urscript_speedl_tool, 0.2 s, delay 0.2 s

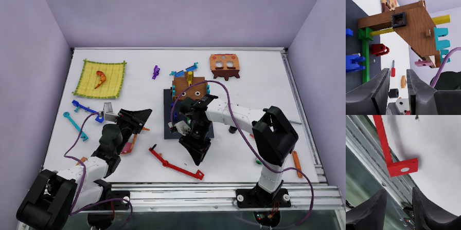R 105 881 296, -25 85 -47, 51 53 68, 26. L -90 792 454, 38 7 92, 29 -96 -5, 19. Camera 954, 1 87 49, 100 -1 0

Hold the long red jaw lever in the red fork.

speedl(in_tool([0.001, -0.003, -0.004, -0.01, -0.01, 0.01]), a=5) # right
rq_move(174) # right
speedl(in_tool([0.000, 0.000, 0.000, 0.00, 0.00, 0.00]), a=5) # left
rq_move(197) # left
